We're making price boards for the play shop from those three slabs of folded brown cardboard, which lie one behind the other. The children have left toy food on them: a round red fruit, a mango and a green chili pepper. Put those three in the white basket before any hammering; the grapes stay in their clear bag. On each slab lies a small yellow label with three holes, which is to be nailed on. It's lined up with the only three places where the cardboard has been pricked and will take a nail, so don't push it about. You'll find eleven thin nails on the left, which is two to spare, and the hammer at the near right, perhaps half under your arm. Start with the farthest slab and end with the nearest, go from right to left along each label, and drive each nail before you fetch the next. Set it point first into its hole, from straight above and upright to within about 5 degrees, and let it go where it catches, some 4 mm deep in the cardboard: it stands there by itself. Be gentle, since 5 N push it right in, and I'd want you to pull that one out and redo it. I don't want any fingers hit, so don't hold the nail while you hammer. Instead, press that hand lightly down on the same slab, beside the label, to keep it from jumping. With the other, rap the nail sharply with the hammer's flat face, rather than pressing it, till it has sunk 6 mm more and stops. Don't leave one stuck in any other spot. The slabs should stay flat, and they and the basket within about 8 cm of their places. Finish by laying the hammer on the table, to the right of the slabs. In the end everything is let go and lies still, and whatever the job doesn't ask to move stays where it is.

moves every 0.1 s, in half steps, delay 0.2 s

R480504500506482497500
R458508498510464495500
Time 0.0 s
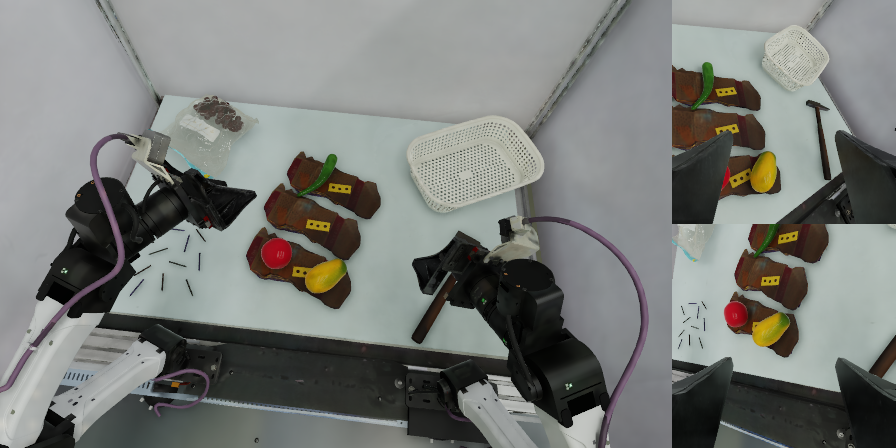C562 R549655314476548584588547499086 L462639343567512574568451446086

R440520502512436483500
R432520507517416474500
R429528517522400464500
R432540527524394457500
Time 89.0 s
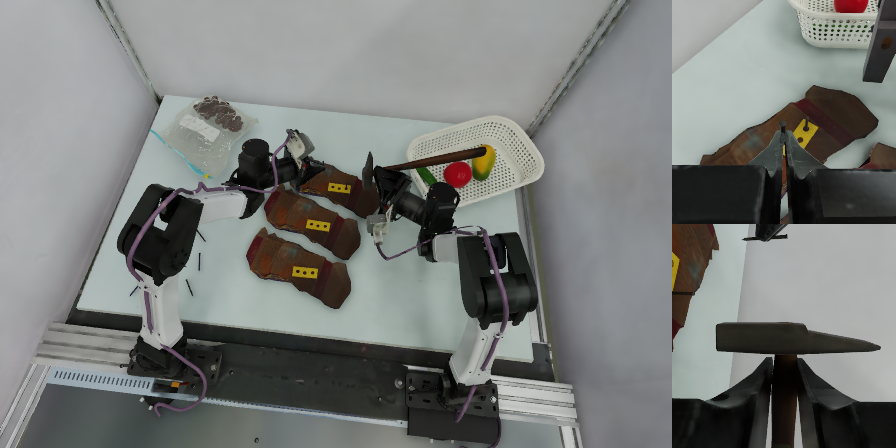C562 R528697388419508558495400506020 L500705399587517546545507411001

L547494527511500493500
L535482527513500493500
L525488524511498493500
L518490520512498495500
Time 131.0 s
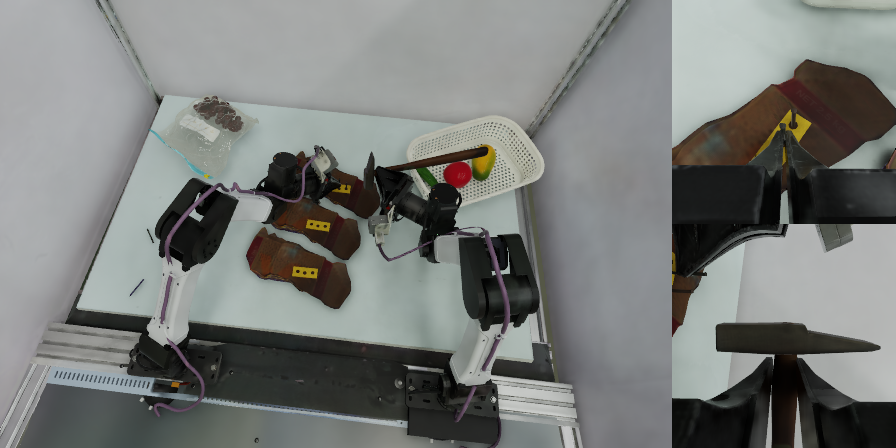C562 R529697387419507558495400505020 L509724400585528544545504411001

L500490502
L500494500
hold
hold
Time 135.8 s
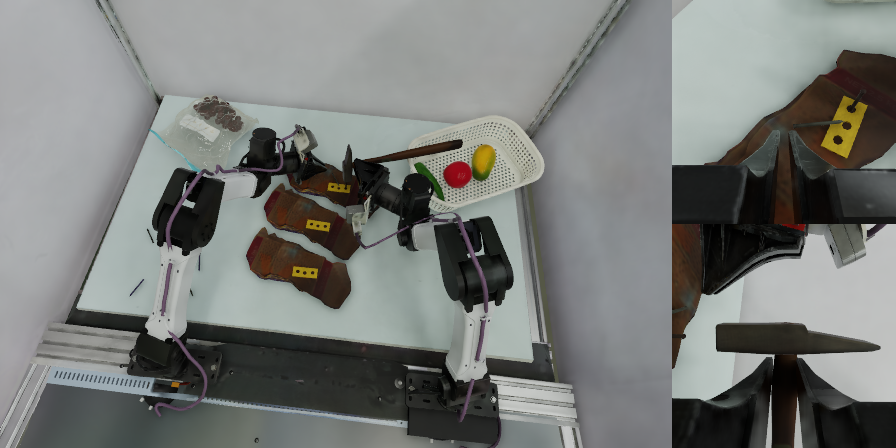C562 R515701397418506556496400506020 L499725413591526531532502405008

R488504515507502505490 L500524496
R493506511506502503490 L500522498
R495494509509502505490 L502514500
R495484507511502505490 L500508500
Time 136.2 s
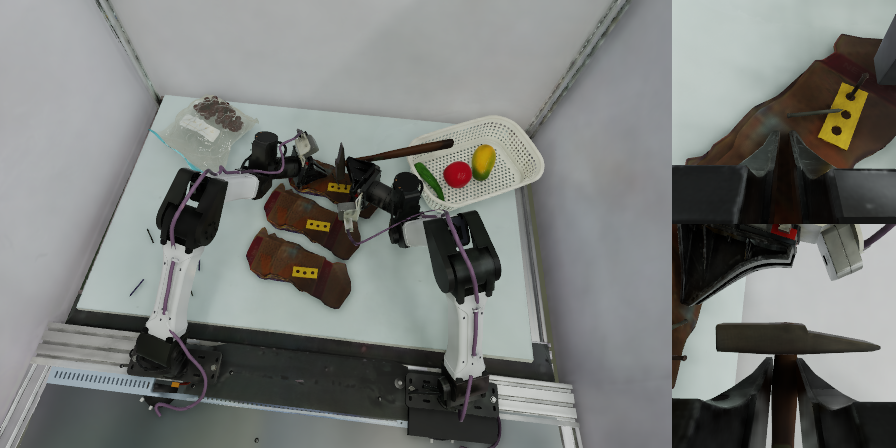C562 R512705400418506557497400506020 L499729413591527530531500405008

R494476505511500505490 L500508500
R492472503511500505490 L500508498
R492474503509500505490 L500508498
R492476503508500503490 L500510498
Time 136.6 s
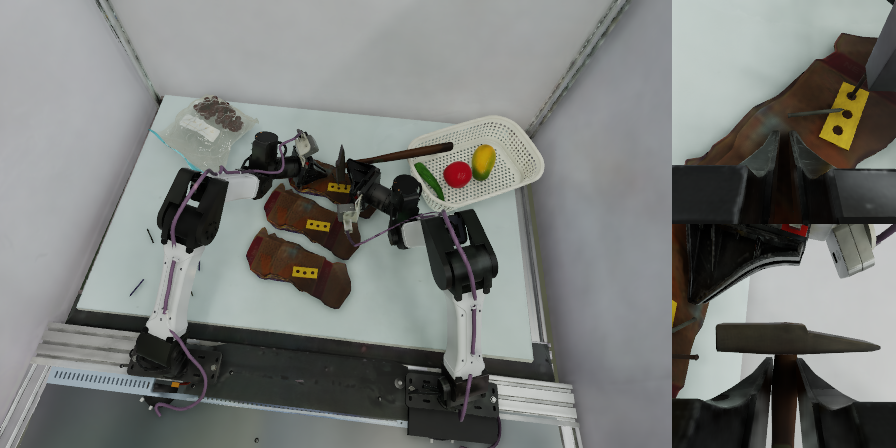C562 R512707400419506558497400506020 L499729413592527529530500405008

R494478503506498503490 L498508498
R496484504 L500508498
R500490504 L498508498
L500508496
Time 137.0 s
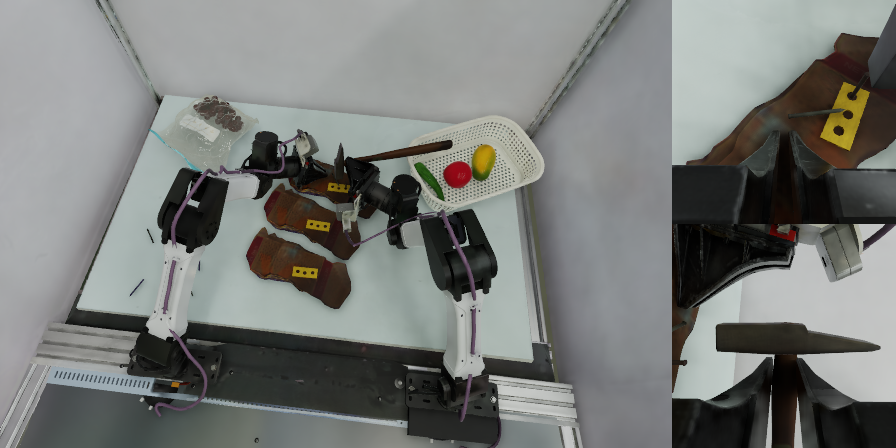C562 R511704400418503558498400503020 L499729413592527529530501404008

L498508498
R502506498 L498508498
R502506500 L498508498
R502506498 L498508496
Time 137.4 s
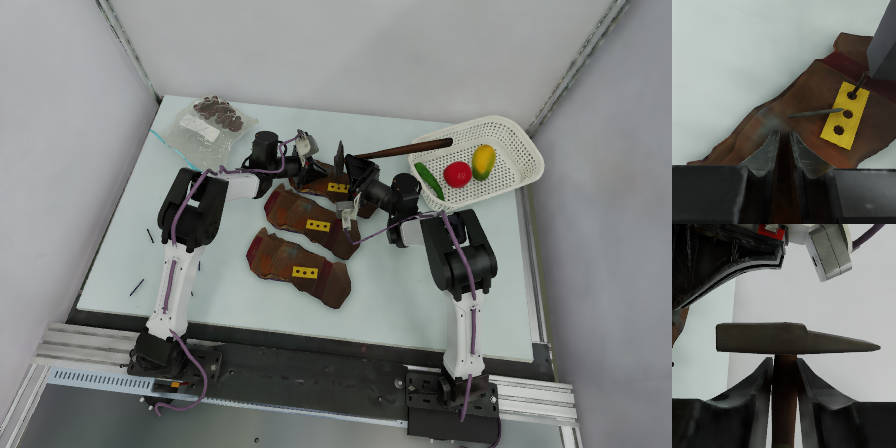C562 R511703401418502558499400502020 L499729413592527528529501404008

R500506498 L500508498
R500506498 L498508498
R500506498 L498508498
R500506498 L498508498
R500504498 L500506498
R500504498 L500506498
R500506498 L498506498
R500506498 L498506498
R500506498 L498506498
R500504498 L500506496
R500504498 L500506498
R500504498 L498506498
L498506498
L498506498
L500506498
R513492491 L502486504504498500500
R526482483 L505466510512500495500
R551470469498500498490 L505434514517500492500
R576446458 L508402517525500489500
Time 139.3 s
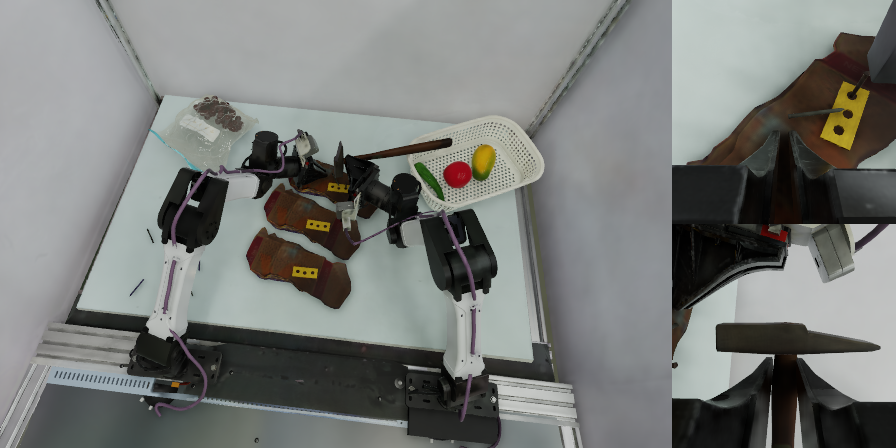C562 R511705400418504557498400504020 L499729413592527528529501404008

R602422451506502497490 L506390521527496489500
R611408446512502499490 L503378528529494489500
R601424445512500497490 L495374533526476495500
R585452445508496495490 L488368535522460500500
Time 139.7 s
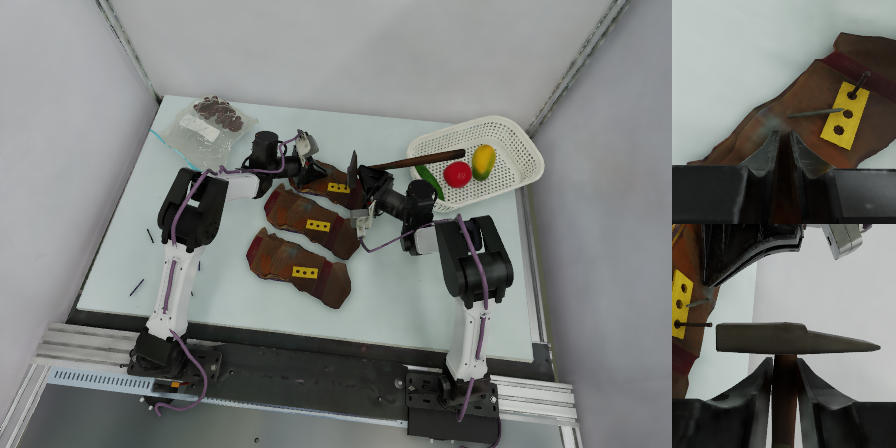C562 R525702393419507559498400509020 L499729413592527529530502405008

R561476451503494494490 L481380532513440509500
R548488457501494494490 L485394526505428512500
R533488466504494496490 L493410515499426512505
R523484473506494497490 L496426504495428511505
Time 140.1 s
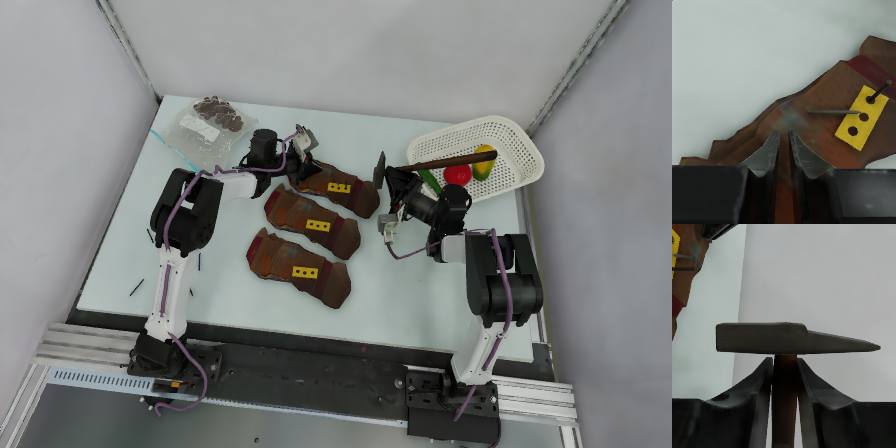C562 R536698387420507559497400508020 L495725415583534545546503411008

R514480482506496497490 L494434501491430509508
R507478487506496497490 L490434501491430507500
R505476489508498497490 L492428501490430505506
R505476489508498497490 L498418502494430501500
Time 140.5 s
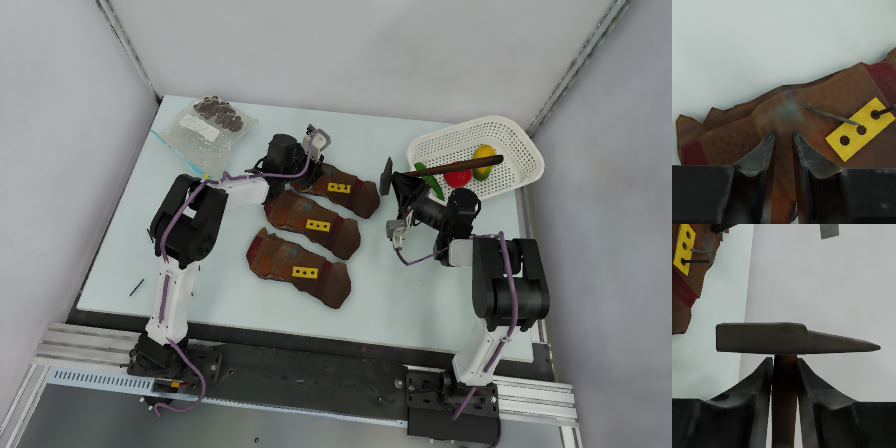C562 R540699385419508558496400509020 L495728411557553562572503431016

R505478491508498497490 L504412504494432499500
R505478491506500497490 L506416499494432497500
R505480493506500499490 L508420499492432497500
R504488496 L506432499492432497500
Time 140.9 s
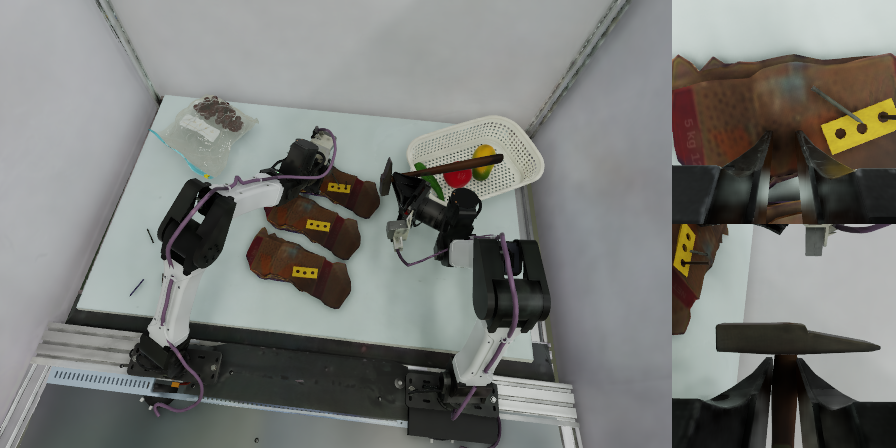C562 R540697384418508557496400508020 L495728408532566568589504454019

L508450501490434497500
R502506500 L510470497486438497500
R500504502 L517472504489446495500
L523464512495452492500
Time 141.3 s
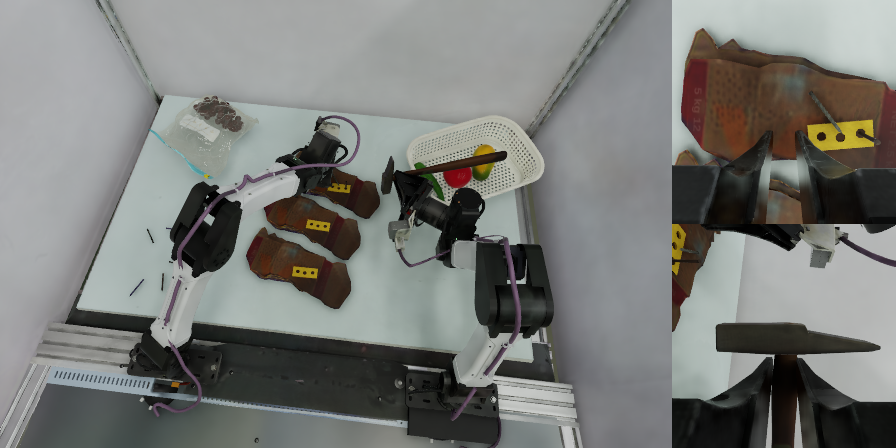C562 R540695383418507558496400506020 L496723407513572568597504477019

L539454528507466487500
L553446545518476482500
L548460541518486484500
L538472534517490488500
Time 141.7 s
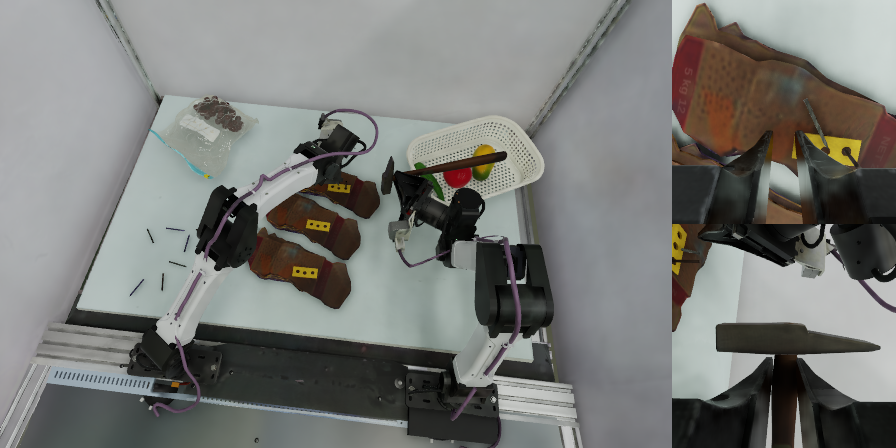C562 R540695383418507558496400506020 L500725408499577564600504496019

R500504502 L527476523515492490500
R500504502 L522474520515494490500
R500506502 L524462522517496490500
R500506502 L524466520515496490500
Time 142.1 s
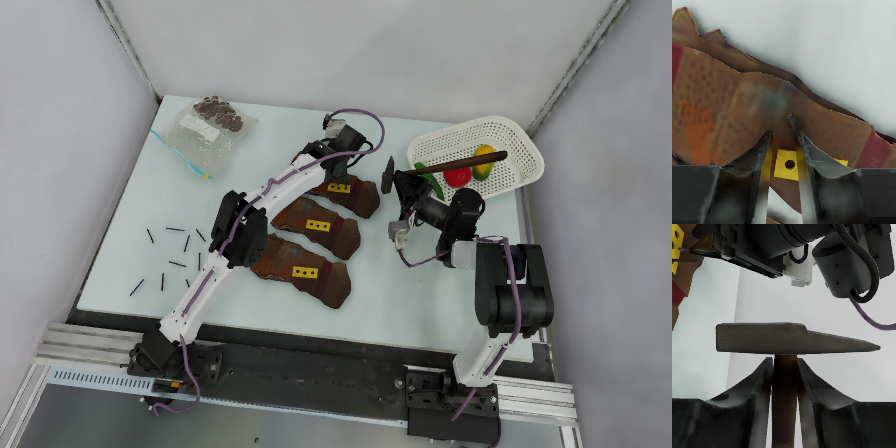C562 R540695383418506558496400505020 L502729411497577564600504500019

R500506502 L526464521517498490500
R500506502 L529464523517498488500
R500506502 L528464521517498488500
L528464521517498488500
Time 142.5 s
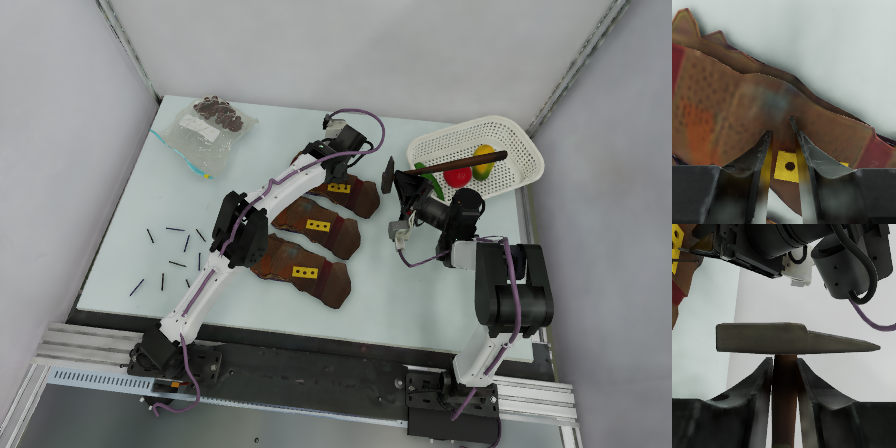C562 R540695383418507558496400505020 L502729411497577564600504500019

L528464521517498488500
L528464521517498488500
L528464521517498488500
L528466521517498488500
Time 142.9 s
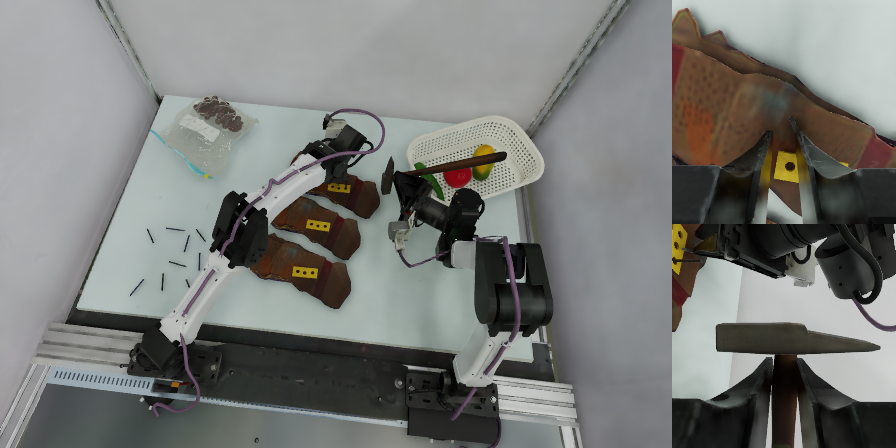C562 R540696383418507558496400506020 L502729411496577564600504501019

L526466519515500488500
L518468518513498491500
L508472515509498493500
L499476512506498495500
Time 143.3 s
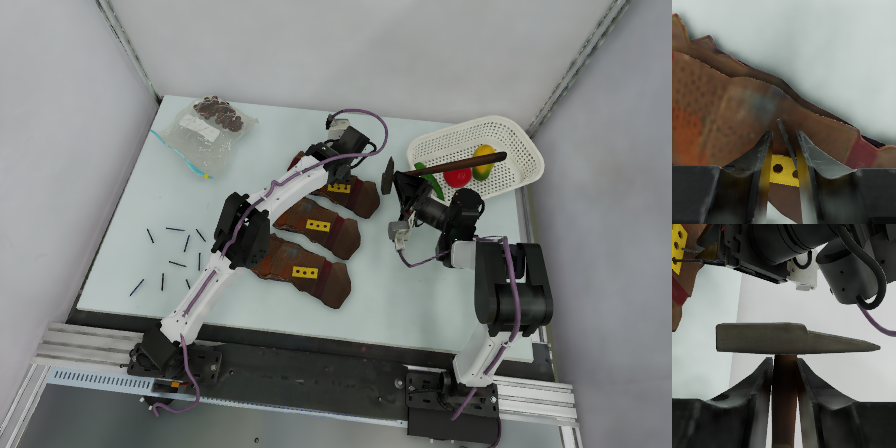C562 R540696383418507558496400506020 L505728412499575567600502500019

L497484506
L494488503
L494490501
L494492501
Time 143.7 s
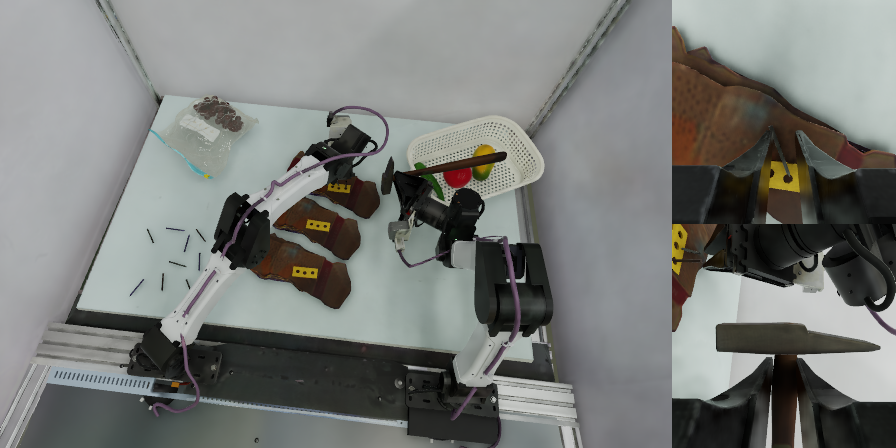C562 R540696383418507558496400506020 L507726413500572569600499501019

L496492498
L496492498
L498494498
L498494498
L498494498
L498494498
L498494496
L498494498
L500494498
L500496498
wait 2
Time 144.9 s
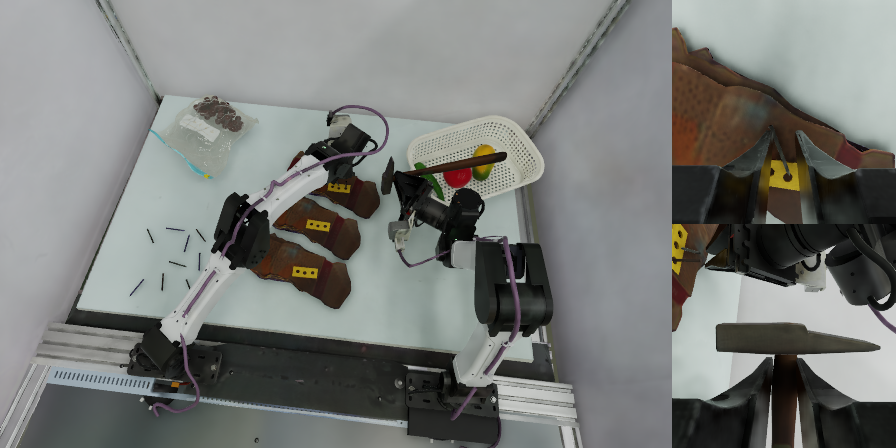C562 R540696383419507558496400506020 L507725413500572569600499501019

L502496500
L502496500
L498498502
L496504502
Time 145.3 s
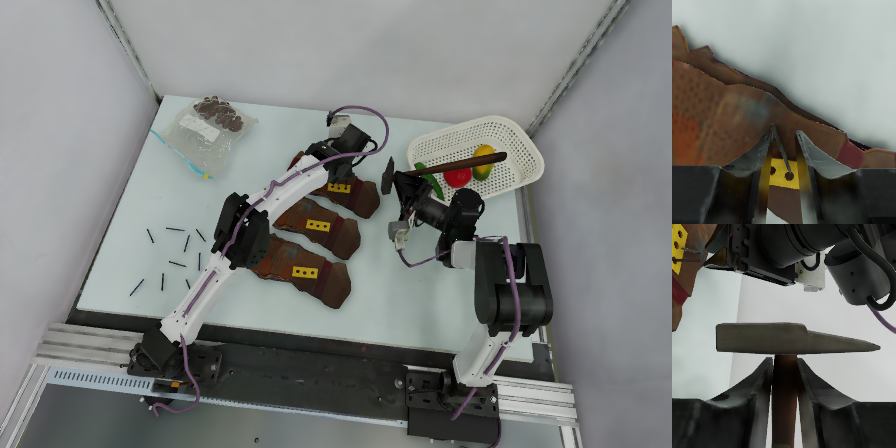C562 R540696383419507558496400506020 L506725413500573569600499501019

L496512500500502502500
L494522501
L496526500
L498528502498500502500
